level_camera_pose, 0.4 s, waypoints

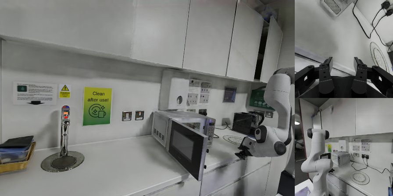R 722 432 1018, -5 49 87, 57 -70 43, 45. Camera 489, 1 10 100, 100 -10 0
R681608504495549587557430543045

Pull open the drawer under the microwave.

R675613495482546587534420549045
